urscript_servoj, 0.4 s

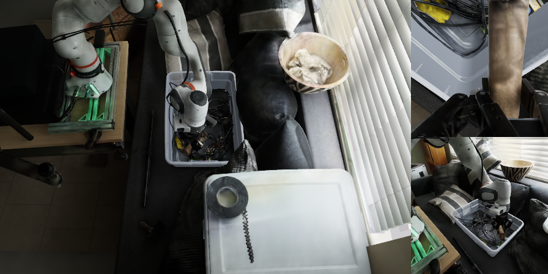R joints 10 57 -36 -119 45 155 75, 422 -315 -118, -16 -17 -97, 74 -67 0, 39. Camera 472 -891 1128, 2 45 -89, 100 -6 -1
servoj([0.1777, 0.9862, -0.6268, -2.0686, 0.7886, 2.7072, 1.3109])
rq_move(140)

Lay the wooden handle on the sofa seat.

servoj([-0.0030, 0.9060, -0.5586, -2.1298, 0.8220, 2.7827, 1.0149])
rq_move(255)
